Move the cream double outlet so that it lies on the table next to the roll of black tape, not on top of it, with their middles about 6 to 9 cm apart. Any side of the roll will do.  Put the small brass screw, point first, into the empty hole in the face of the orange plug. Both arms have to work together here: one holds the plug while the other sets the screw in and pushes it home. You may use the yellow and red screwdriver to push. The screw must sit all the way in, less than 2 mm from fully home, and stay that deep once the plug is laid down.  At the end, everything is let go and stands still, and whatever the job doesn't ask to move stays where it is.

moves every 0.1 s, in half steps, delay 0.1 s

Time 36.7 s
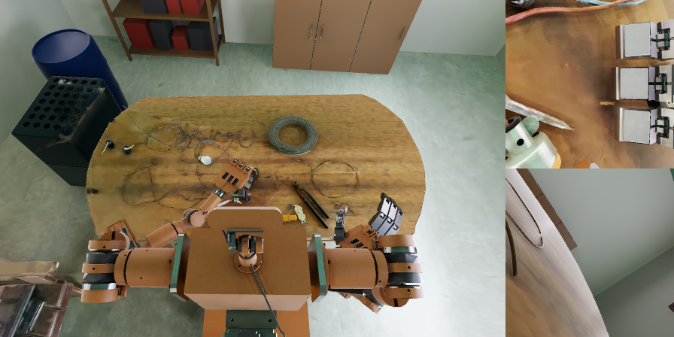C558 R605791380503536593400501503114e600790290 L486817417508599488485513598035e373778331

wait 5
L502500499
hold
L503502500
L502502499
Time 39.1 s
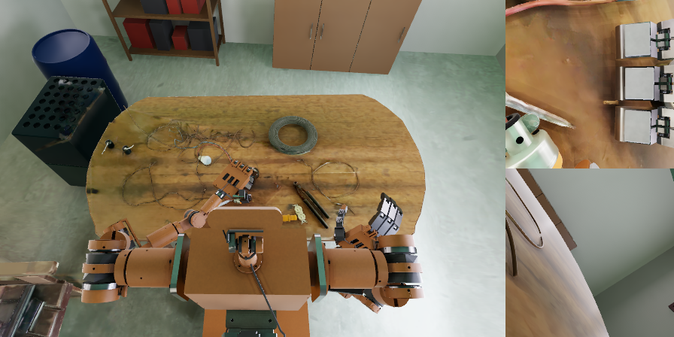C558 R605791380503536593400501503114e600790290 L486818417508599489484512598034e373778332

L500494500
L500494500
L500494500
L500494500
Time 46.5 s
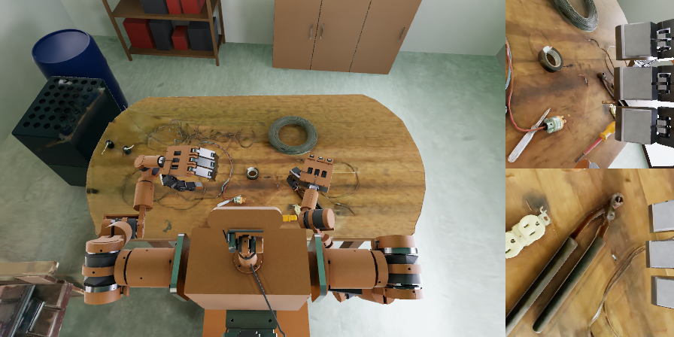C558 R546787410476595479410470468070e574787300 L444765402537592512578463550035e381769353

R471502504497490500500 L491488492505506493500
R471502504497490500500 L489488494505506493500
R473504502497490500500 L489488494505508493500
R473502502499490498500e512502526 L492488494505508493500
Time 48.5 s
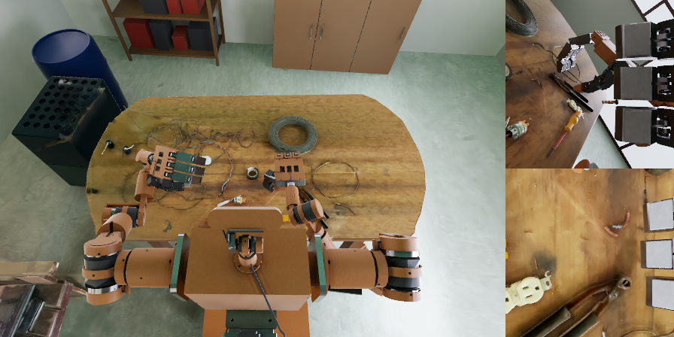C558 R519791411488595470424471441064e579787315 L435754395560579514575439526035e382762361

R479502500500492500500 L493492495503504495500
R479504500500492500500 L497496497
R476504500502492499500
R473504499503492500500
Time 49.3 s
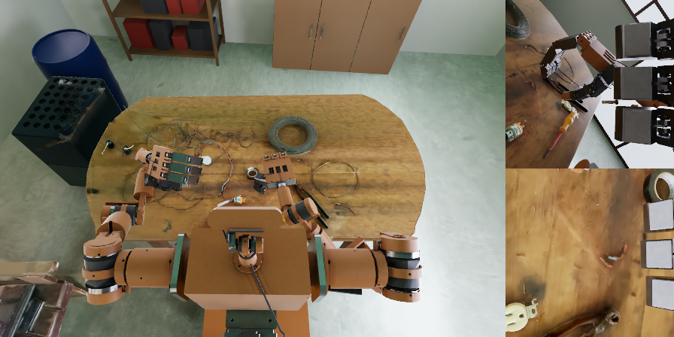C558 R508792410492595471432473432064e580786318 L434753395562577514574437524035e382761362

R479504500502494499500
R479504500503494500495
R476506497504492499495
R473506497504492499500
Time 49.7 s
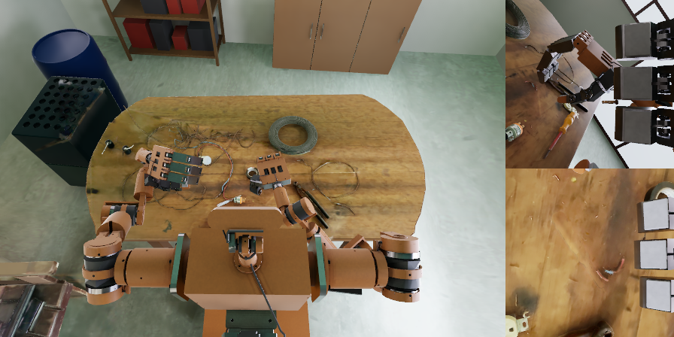C558 R503794410495596472436475427058e580786320 L434753395562577514574437524035e382761362

R473506497503492497500
R473508497503492497500e506496516
R473506497503492500500e509496516
R473506497504492499500
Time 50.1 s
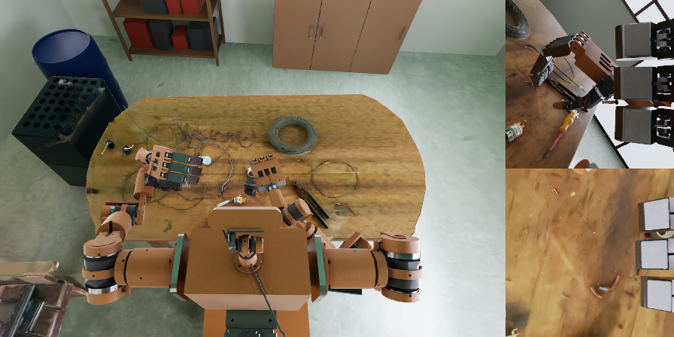C558 R498795409497596474440477423058e580786321 L434753395562577514574437524035e382761362

R480506499504494499500
R478508496504494499500
R476510494506494498500 Le490498498
R476510494507494499500 Le490498498
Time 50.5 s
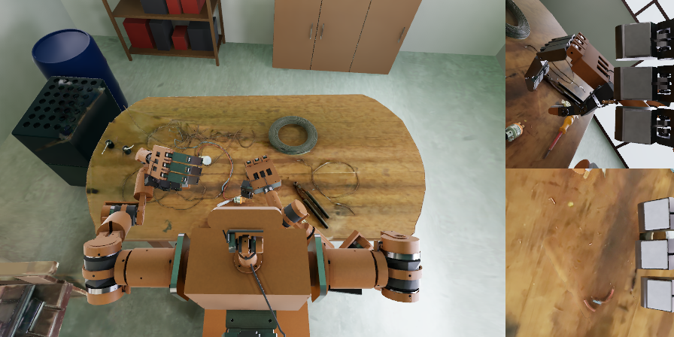C558 R492797408500597477444481419058e581786322 L434753395562577514574437523035e382761362

R476510494507494499500
R476510494507494499500e504498507
R474510494507494499500e502498509
R476512494506494498500
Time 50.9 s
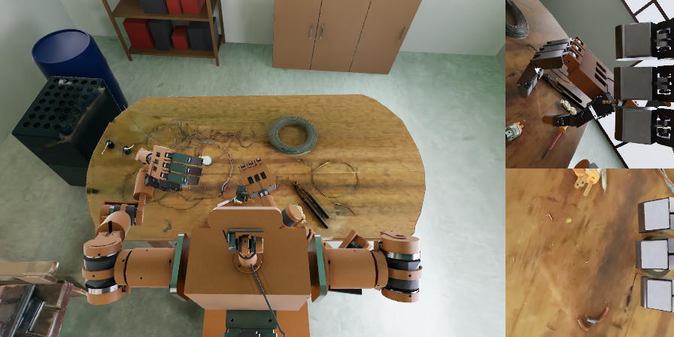C558 R486799407500598482448485416058e581786322 L434753395562577514574437524035e381761362

R480510496506494498500
R483508496506496498500
R485508495506496498500
R485506495506496500500
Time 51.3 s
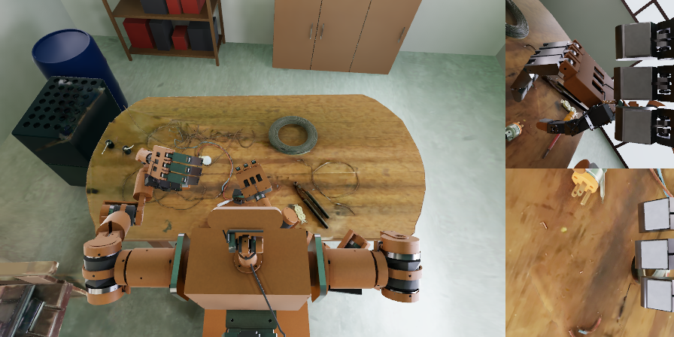C558 R483801406503599487450490414058e580786322 L434753395562577514574437524035e381761362

R486506496506496500500
R487506498
R489506496503498497500
R489506496
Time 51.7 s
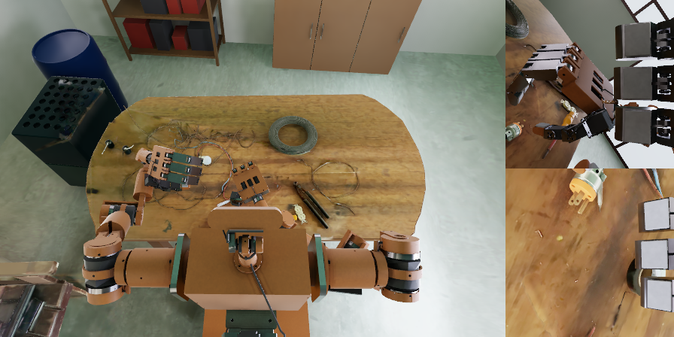C558 R481802406503599490452493413058e580786321 L434753395562577514574437524035e381761362

R489504496503498500500
R492504497503498500500e494504481
R493504498504498499500e491504481
R492504497
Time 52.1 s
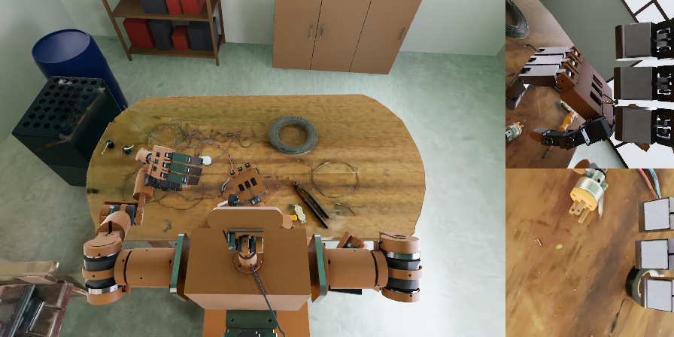C558 R478803405504600493453495412058e578786319 L434753395562577514574437524035e381761362

R493502498
R494502500503498500500
R496502498
R496502498
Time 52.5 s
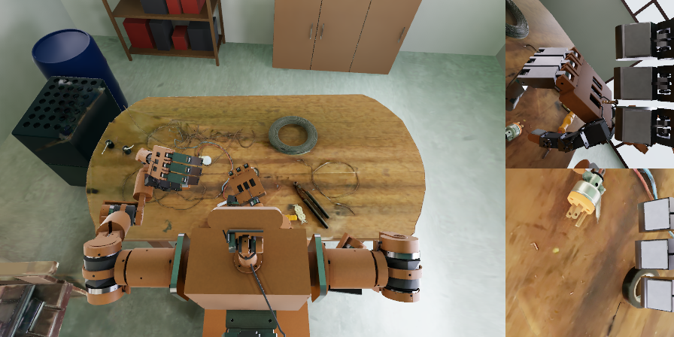C558 R477803405504600494454496411058e577786318 L434753395562577514574437524035e381761362

R496504498
R496502498e493502485
R496502498502498499500e493502482
R495502497
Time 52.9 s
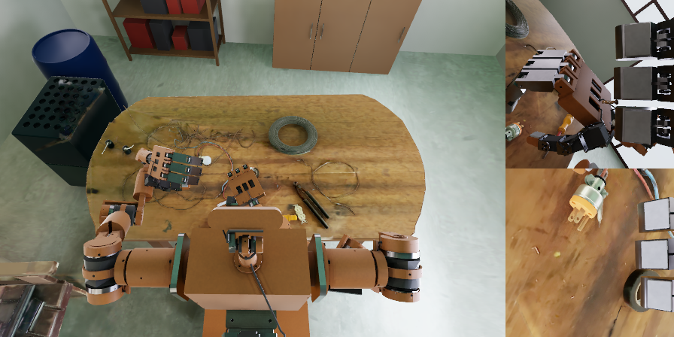C558 R476804404504600494455497411058e577787317 L434753395562577514574437524035e381761362

R496502498
R496502501503498500500
R496502498
R496502498
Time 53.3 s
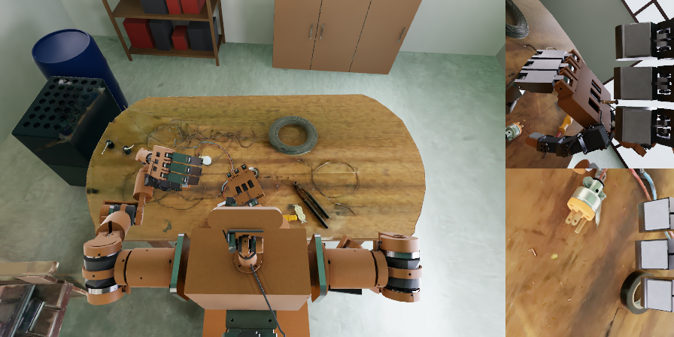C558 R475804404504600496456498410058e576787316 L434753395562577514574437524035e381761362

R496502498
hold
hold
hold
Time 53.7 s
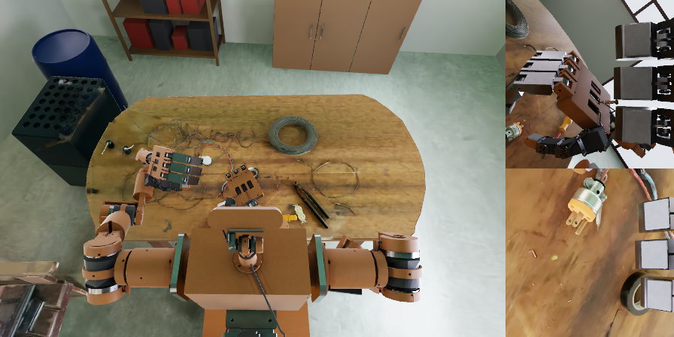C558 R475805404505600496456499410058e576787315 L434753395562577514574437524035e381761362

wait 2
R501506502502500499496
R503512503502498499500
R504514502
R503512500
R504510502
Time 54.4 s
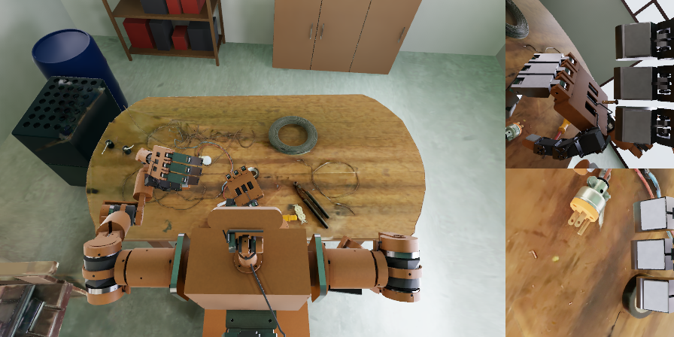C558 R475807404505600497456499410053e577787315 L434753395562577514574437524035e381761362

R503508500500498500500
R503508500e501502486
R501508502e497502484
R500508500
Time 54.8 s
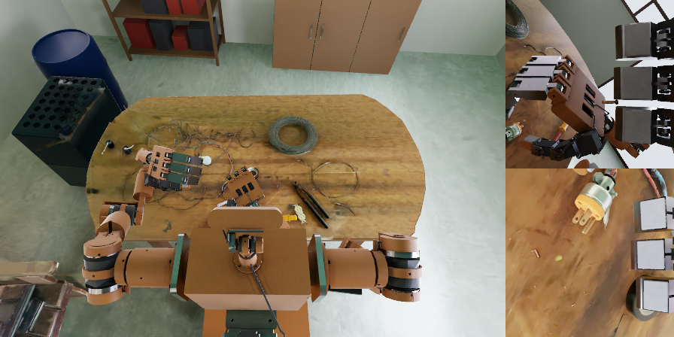C558 R476809404505600497457499410053e577787314 L434753395562577514574437524035e381761362

R501506502
R501506502
R501504502
R503504500500498500500
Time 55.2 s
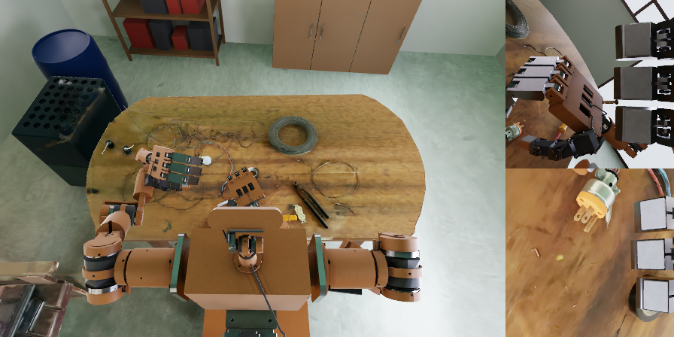C558 R476810404505600497457499410053e577787313 L434753395562577514574437524035e381761362

R502504499
R501506502
R500504500
R503504500e498502489
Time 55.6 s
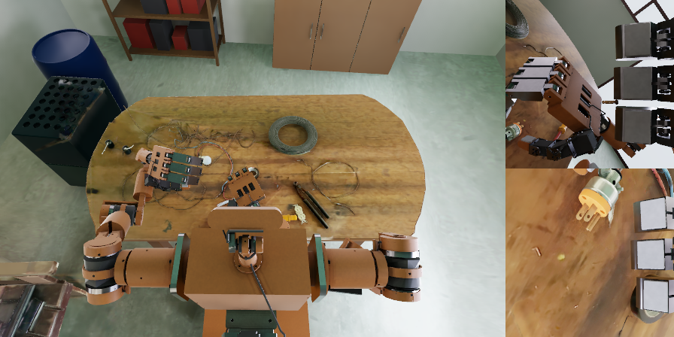C558 R476811405505600497458499409053e578788313 L434753395562577514574437524035e381761362

R501504502e498502489
R500506500
R500504500
R500504500
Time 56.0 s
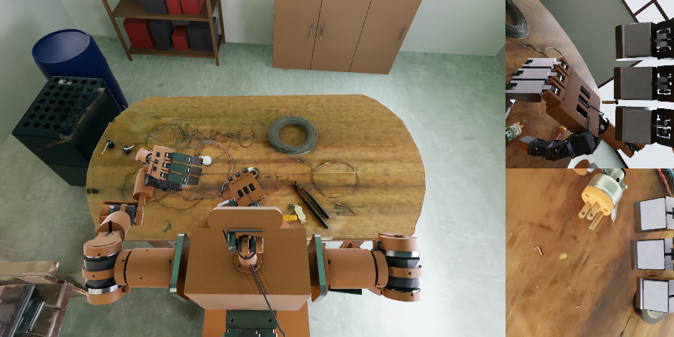C558 R477812405505600497458499409053e578788312 L434753395562577514574437524035e381761362

R503504500
hold
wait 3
R500502500
R501504502
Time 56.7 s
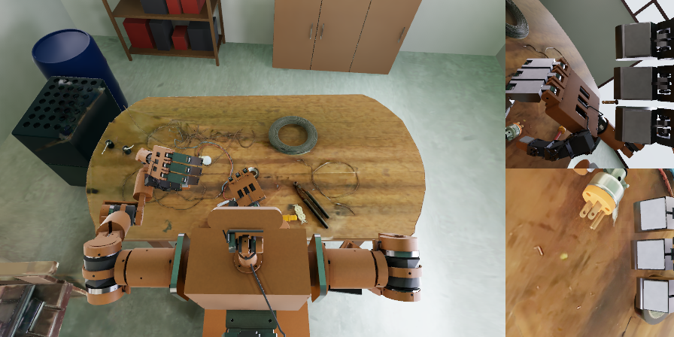C558 R477812405505600497458499409053e578788312 L434753395562577514574437524035e381761362

R501504502
R501506502
R501504502
R501504502500498500491
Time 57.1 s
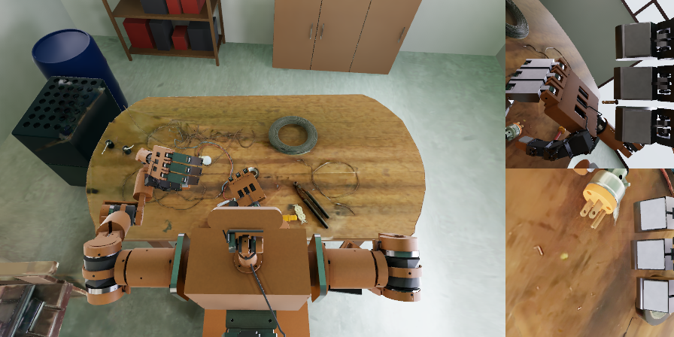C558 R477813405505600497458499409053e578788312 L434753395562577514574437524035e381761362

R500504500500498500491
R502506499
R500506500
hold
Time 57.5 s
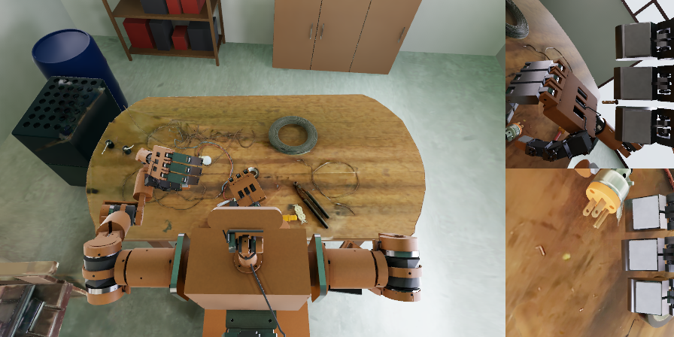C558 R477814405505600497459499409042e579788312 L434753395562577514574437524035e381761362

R500502500500500500496e495500488
R500504500e495500488
R499506498
R500504500
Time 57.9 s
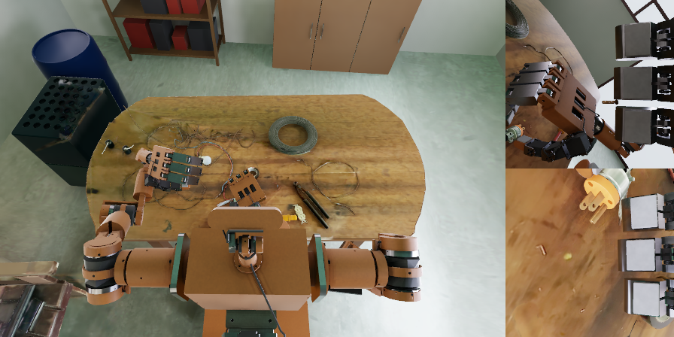C558 R477815405505600497459499409038e578788311 L434753395562577514574437524035e381761362

hold
R500502500500500500492
R500502500500500500492
R500502500500500500489
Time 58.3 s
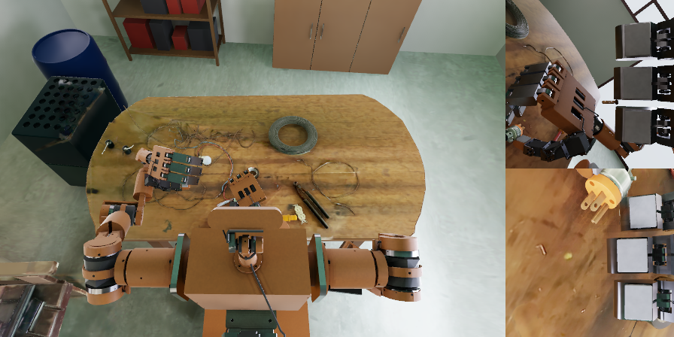C558 R477816405505600497459499409029e578788311 L434753395562577514574437524035e381761362

R500502500500500500486
hold
hold
hold
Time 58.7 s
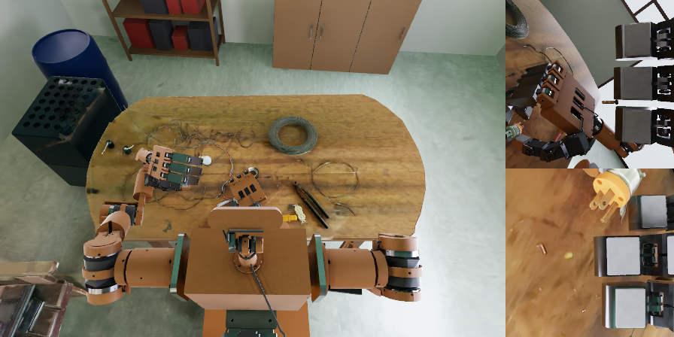C558 R477816405505600497459499409015e578788311 L434753395562577514574437524035e381761362

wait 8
R500482500
R500464500
R499456498
R499458498
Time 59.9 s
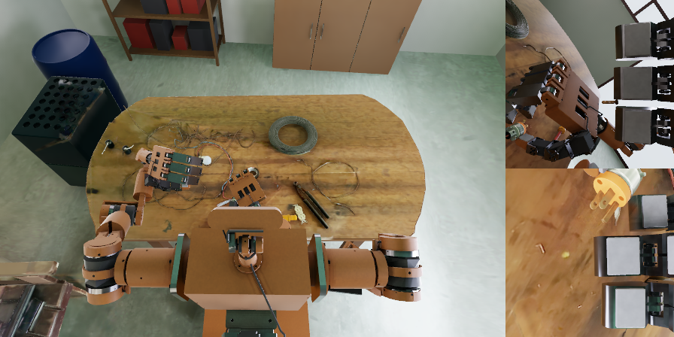C558 R477812404506600497459499409015e578788311 L434753395562577514574437524035e381761362

R499476498
R500494500
hold
hold
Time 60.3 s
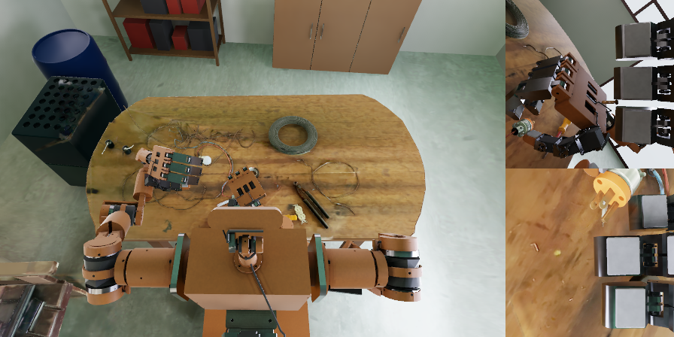C558 R477807404505600497459499409015e578788312 L434753395562577514574437524035e381761362

hold
R500488500493504504500
R500476500482506507500
R497472500478506508500
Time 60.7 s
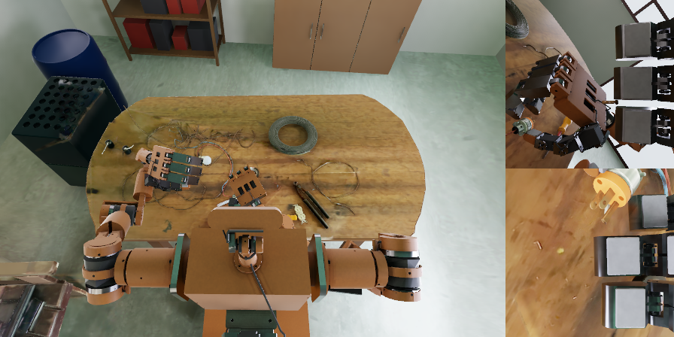C558 R478807404504600492457495410015e577787312 L434753395562577514574437524035e381761362

R494476500485504507500
R497478500485504507500
R499476498481506509500e495490536
R497472500479506510500e493488541
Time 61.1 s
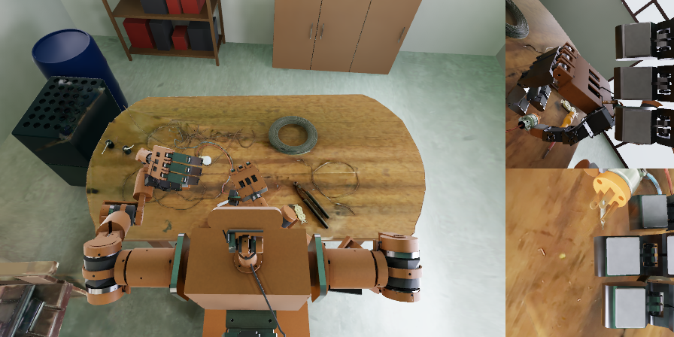C558 R477801405498598479454481413015e575786317 L434753395562577514574437524035e381761362

R500480500485504505500
R497476500485504505500
R499474498482506507500
R497470500481506509500
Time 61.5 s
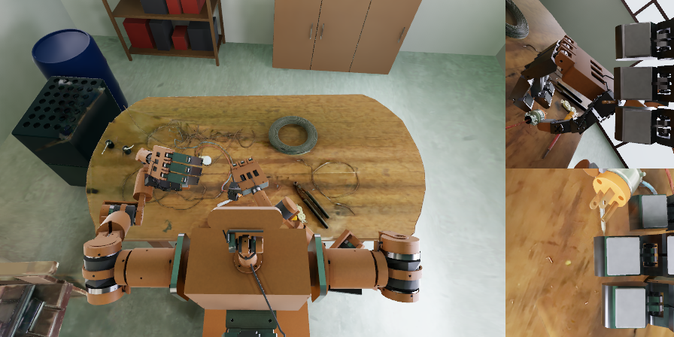C558 R477796404493594468452468418015e572784323 L434753395562577514574437524035e381761362

R497480500484504506500e496486538
R500480500484504506500e500484543
R501474502482506507500
R497472500481506509500
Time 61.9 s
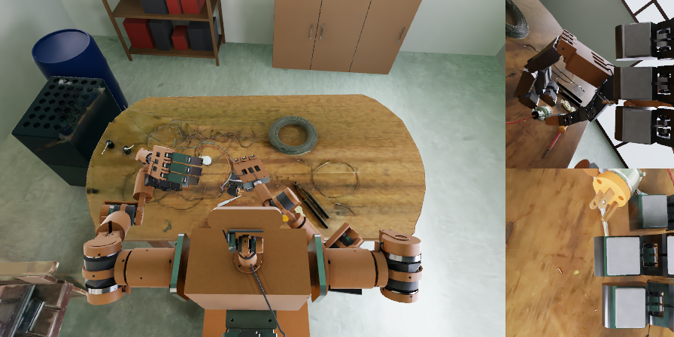C558 R477790405485588455451454426015e570780330 L434753395562577514574437524035e381761362

R496478498487504506500e495482534
R499478498484504506500e498480541
R501474502480506507500
R500472500478508508500
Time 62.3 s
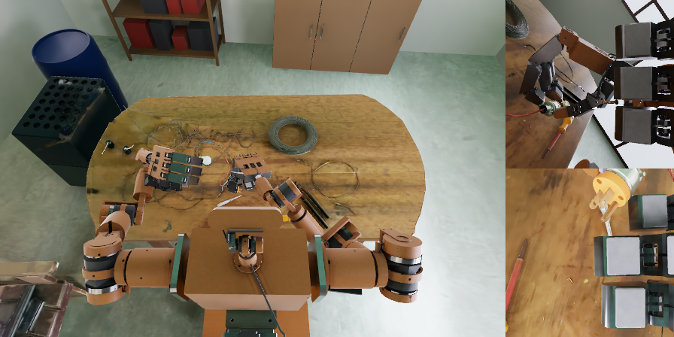C558 R477785405479580445451442435015e568776336 L434753395562577514574437524035e381761362

R499482498488504505500e500480534
R497482500485504505500e508478543
R501474502477506507500
R500476500478506508500
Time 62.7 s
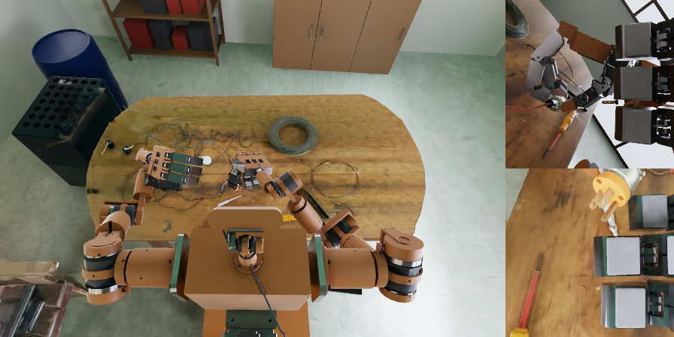C558 R476781404473572436451433444015e566772342 L434753395562577514574437524035e381761362

R497474500475508511500
R499474498471510512500e503468543
R500484500481506509500e517474544
R501484502480504507500
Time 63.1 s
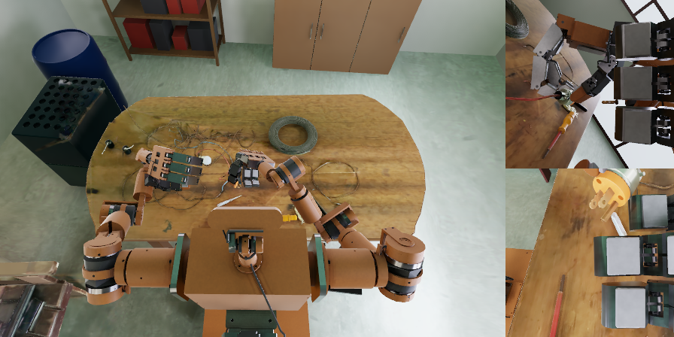C558 R476775404463557427454420461015e564767348 L434753395562577514574437524035e381761362

R500480500469508511500
R499482498468510512500
R497482500468510512500e502476524
R497486500466510513500e507478526
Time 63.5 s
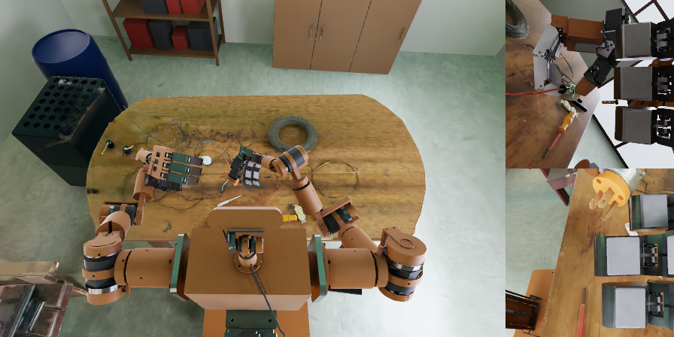C558 R475772404454534418460410485015e563762352 L434753395562577514574437524035e381761362

R499490498466510513500
R500494500466510513500
R499496498466510513500
R499500498466510513500
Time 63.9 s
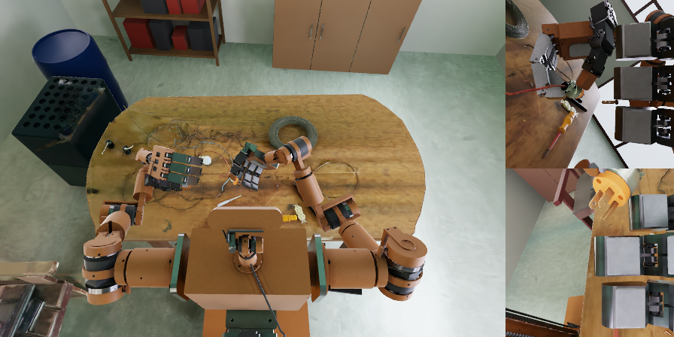C558 R476771405446512417467406508015e563759355 L434753395562577514574437524035e381761362

R499498498466510513500e510492512
R499498498471508512500e515494514 L511500498
R500498500477506510500 L524500495
R501502502478506508500 L526502493
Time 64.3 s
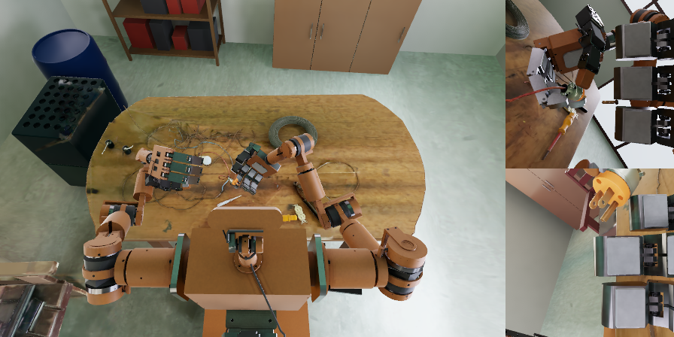C558 R475771404440486421478408533015e564758357 L436753395562577514573436524035e382761361

R499500498478506508500 L525502492
R499500498475508508500 L528502492
R499500498478508508500 L528502492
R500500500478506508500e512500505 L528500492
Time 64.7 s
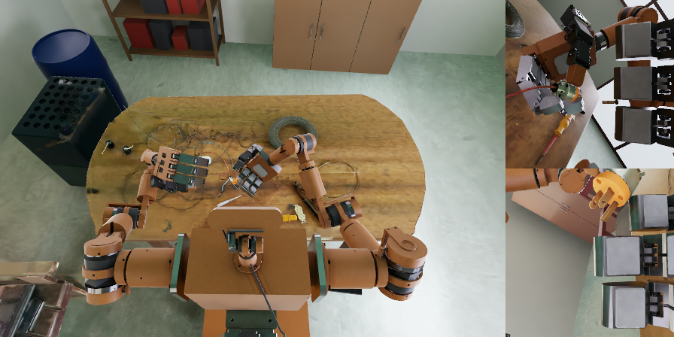C558 R475770404437471428485413547015e564757357 L441753393562577514573436524035e384763360

R500500500477506510500e514498507 L528500492
R500500500477506510500 L526502493
R499500498478506508500 L525502492
R499500498478508508500 L526502491
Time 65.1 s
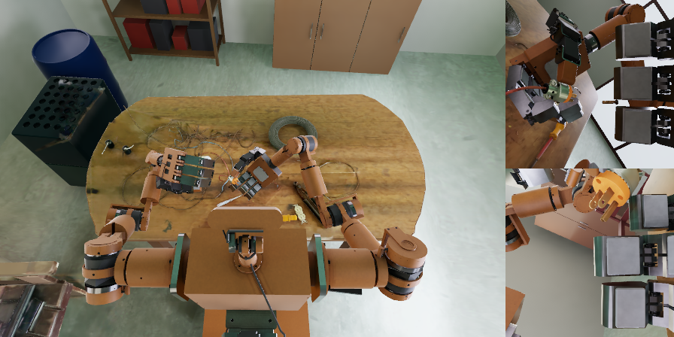C558 R475770404436456437493422562015e566758357 L446753392562577514573436524035e386765358

R500500500477508510500 L528502492
R500502500477506510500 L526502493
R497500500478506508500 L526502493
R499500498478506508500 L526502493
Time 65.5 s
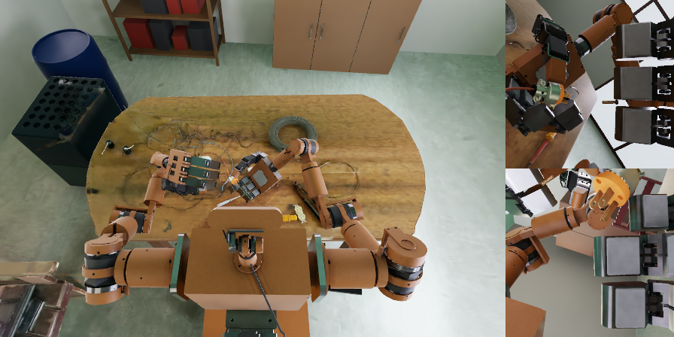C558 R475770404437442449502433574015e566758357 L452754390562577514573436524035e388767356

R500502500478506508500e513506500 L527504495
R500500500478508508500e513508500 L527506495
R500500500478508508500 L524506495
R499500498478506508500 L524506498
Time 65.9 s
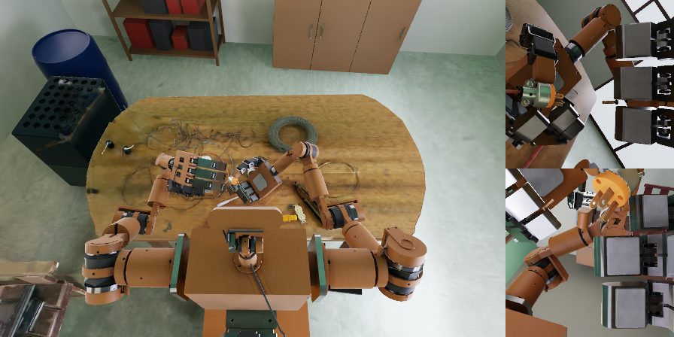C558 R474771404439429465511448585015e567760356 L458755389562577514573436524035e392768355

R499500498481504509500 L523508499
R500500500482506507500 L520508499
R500500500484506506500 L516506500
R499500498487504506500 L513508502
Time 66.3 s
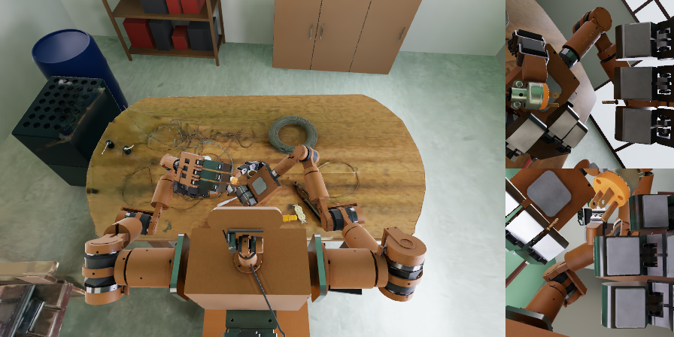C558 R474771404441422478517461591015e567761355 L463756388562577514573436524035e394768355

R500502500488504505500 L511510504
R500500500488502505500 L510510502
R500500500488502505500 L508510501
R500500500490504504500e510506499 L508508503
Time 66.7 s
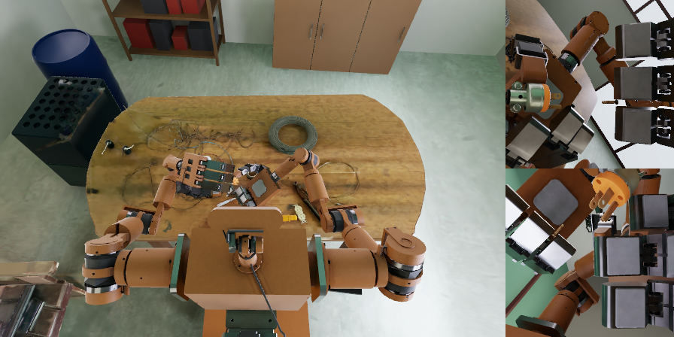C558 R474771404443419487521470593015e567762354 L465758389562577514573436524035e395768356

R500500500493504504500e513508500 L508506503
R499498498495500504500 L504504502
R500500500494500502500 L504506502
R500500500494502502500 L504506502
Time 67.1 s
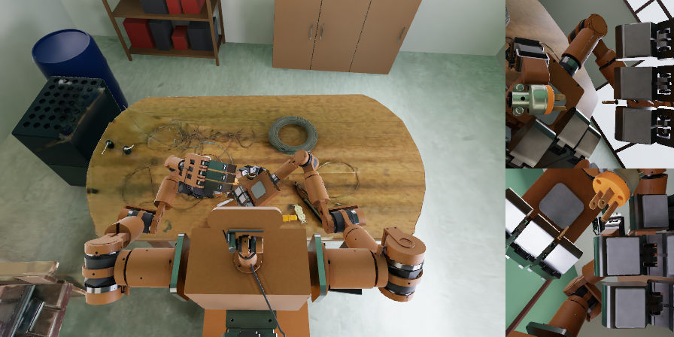C558 R474772404445417492522476594015e568763353 L466759390562577514573436524035e396767356

R500500500494502502500 L504506502
R500500500494502502500 L504504502
R500498500494502502500 L504504502
L504504502
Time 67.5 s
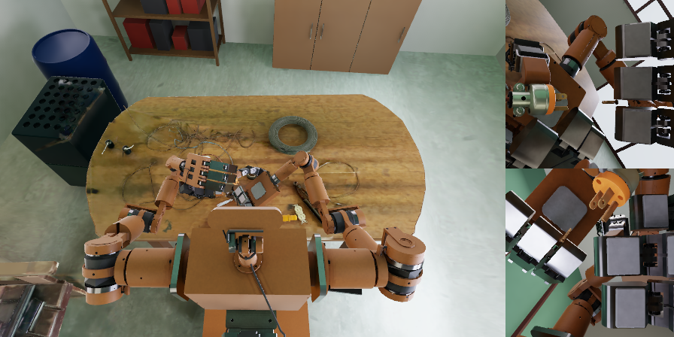C558 R474771404446416495524479595015e568763353 L467760390562577514573436524035e396767357

R500500500497502503500 L503504500
R500500500496502501500 L503502500
R499500498496500501500 L501504502
R499500498497500503500e511502504 L503504503
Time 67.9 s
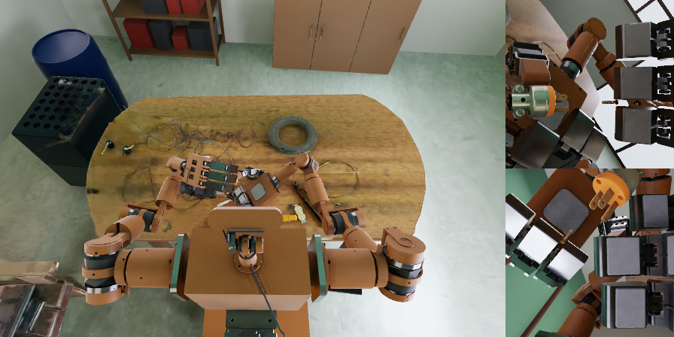C558 R474772404447415499526483595015e569764352 L468761391562577514573436524035e397766357

R500500500497502503500e513504502 L503504500
R500498500496502501500 L503502500
R500500500496502501500 L503504500
R500500500497502503500 L504504502
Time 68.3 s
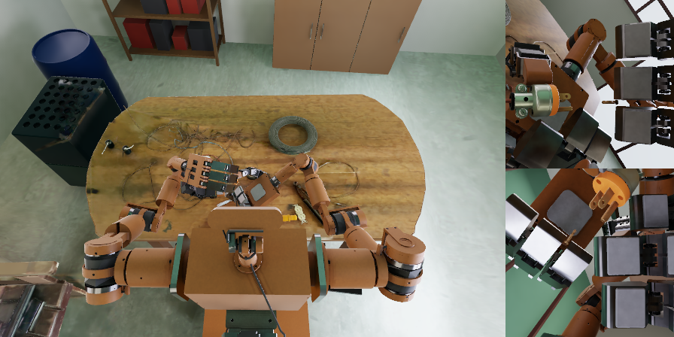C558 R474771404448415502527486595015e569764352 L468762391562577514573436524035e397766358

R500500500494500502500 L504502502
L501502502
hold
hold
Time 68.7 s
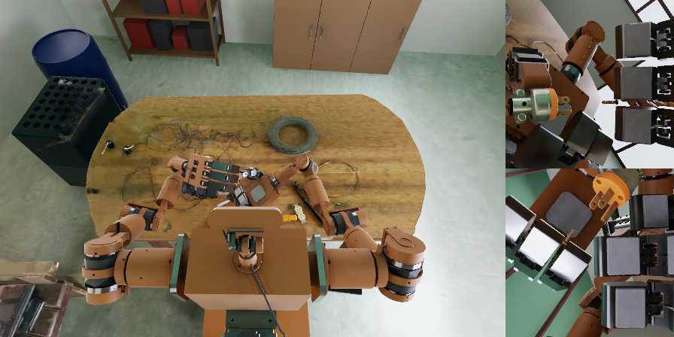C558 R474772404448414505527489596015e569765352 L469762391562577514573436524035e398766358

hold
hold
hold
hold
